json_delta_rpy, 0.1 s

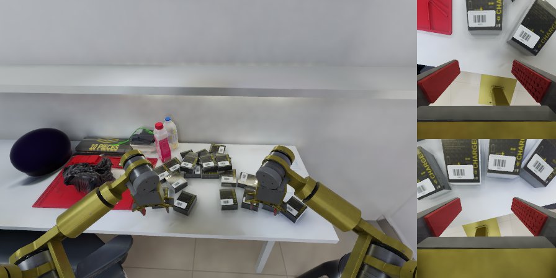R 502 -210 84, 14 -4 -99, -28 -96 0, 83. L 491 216 83, 15 2 -99, 13 -99 0, 83. Base. Camera 60 -3 805, 78 2 -63, 1 -100 -1

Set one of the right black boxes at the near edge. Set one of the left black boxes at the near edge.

{"base": {"forward": 4.7, "left": 0.2, "turn_left": 0.0}}
